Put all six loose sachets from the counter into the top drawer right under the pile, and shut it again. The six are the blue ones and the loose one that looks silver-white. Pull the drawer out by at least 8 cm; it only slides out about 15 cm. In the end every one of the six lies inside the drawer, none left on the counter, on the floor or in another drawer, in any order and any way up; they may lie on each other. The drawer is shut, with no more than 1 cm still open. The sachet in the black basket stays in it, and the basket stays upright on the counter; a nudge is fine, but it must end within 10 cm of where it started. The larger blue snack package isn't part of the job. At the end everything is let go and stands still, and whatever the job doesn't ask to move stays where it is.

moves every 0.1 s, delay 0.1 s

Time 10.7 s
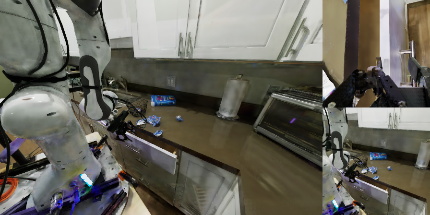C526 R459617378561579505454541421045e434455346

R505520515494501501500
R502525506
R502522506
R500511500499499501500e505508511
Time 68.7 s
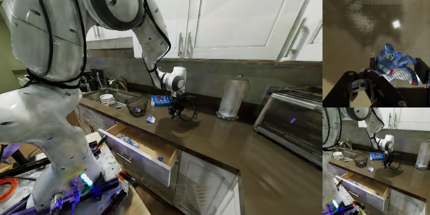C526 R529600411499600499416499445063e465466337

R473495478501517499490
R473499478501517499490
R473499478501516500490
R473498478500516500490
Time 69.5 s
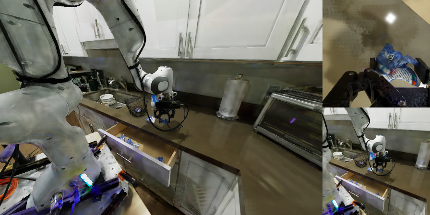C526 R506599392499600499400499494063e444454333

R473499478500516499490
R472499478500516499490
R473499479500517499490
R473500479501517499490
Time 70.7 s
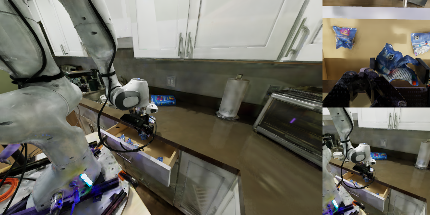C526 R475612372499600500413499550063e432451332

R492536506e554522522
R488541508e546529542
R487546506e534535561
R490547504e518540574
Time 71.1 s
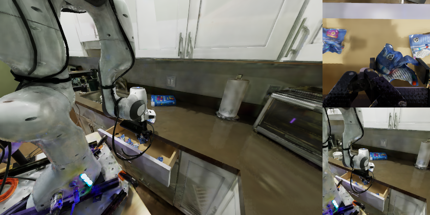C526 R471624374499600501414498550063e448458339

R492543504e504541575
R496529504e496530554
R500520504
R504512502
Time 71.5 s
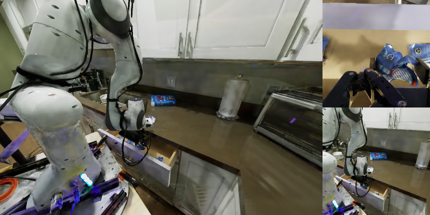C526 R467638376499600500413499550063e452471363

R502515501
R498515504
R500507504
R501505501
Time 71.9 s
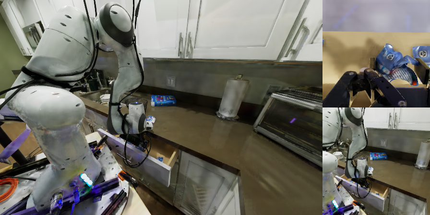C526 R467644376499600500413499550063e452477369

R502506501
R501508502
R501508503
R501506502
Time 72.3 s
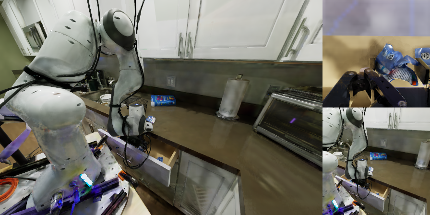C526 R467646376499600500413499550063e452480372

R501505501
R502504502
R501502502
R501501502
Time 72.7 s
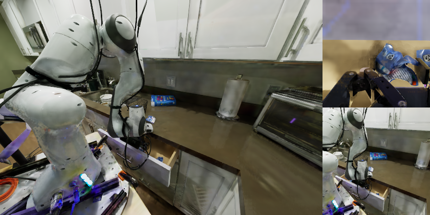C526 R467648376499600500413499550063e452482374

hold
hold
hold
hold
hold
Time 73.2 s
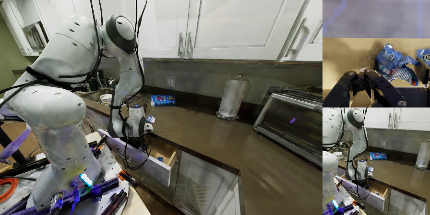C526 R467648376499600500413499550063e452482374

hold
R500490500500501500526
R500479500500501500526
R498458500499500500526
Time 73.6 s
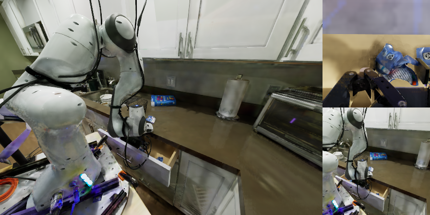C526 R468646377500600501414499550066e452479371

R497446499499500500519
R498440499499500500510
R498441497
R497440500e430458437
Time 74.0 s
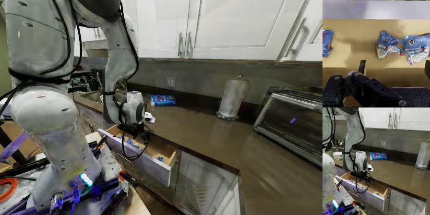C526 R467627378500600501414500551088e447460347

R497430500499498500500e385463452
R497426502498491500500e375470455
R497424503498484501500e378478454
R497437506499477502500e403487465
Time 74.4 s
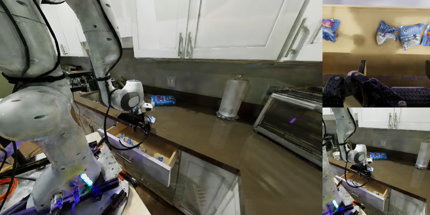C526 R469612381502600500412502548088e432451334

R495453514500473503500e434495478
R499475519501474503500e474500493
R507494517500481502500
R511505512499482501500
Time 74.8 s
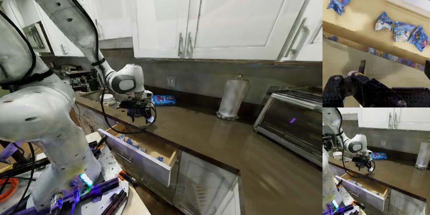C526 R469597387500600500401500516088e412449327

R510501515500481500500
R508498515500482499500
R508500514499482500500
R509501514499482500500
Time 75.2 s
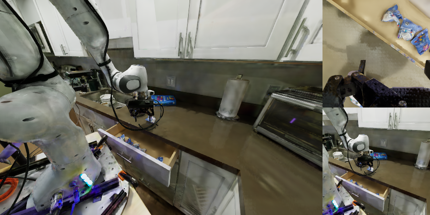C526 R472597393500600500401500488088e420449330

R510500515500482500500
R509499514500482500500
R508499514499482500500
R509500514499482500500
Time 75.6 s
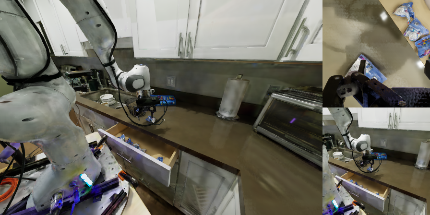C526 R476597400500600501408500461088e426450333

R509500515499482500500
R509500514499481500500
R509500514499482500500
R506500507500490500500
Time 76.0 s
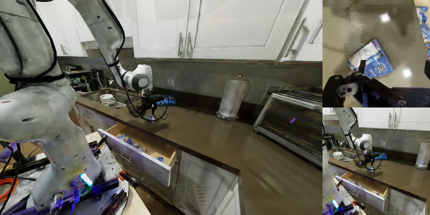C526 R479597407500600500422500437088e432451335

R506500506500491500500
R505499506499489500500
R505499509499490500500
R505500506499492500500
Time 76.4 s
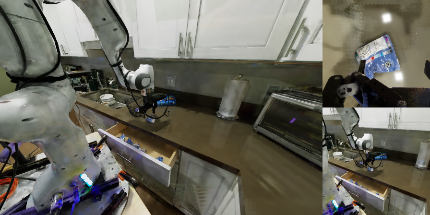C526 R481597411500600500433500426088e435452337

R504500505500493500500
R504500505500493500500
R503500503499495500500
R503499502499496500500
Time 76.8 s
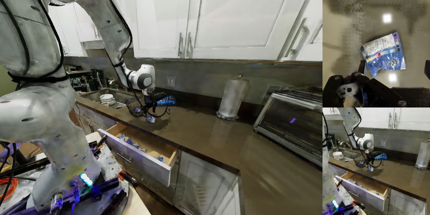C526 R482598413499600500441500419088e438453338

R503499503499495500500
R503500503500496500500
R503500501500497500500
R502499499
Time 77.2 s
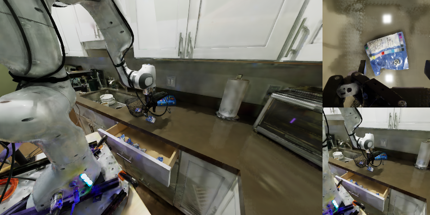C526 R482598415499600500446500416088e439454339

R501499499
hold
R501499498
hold
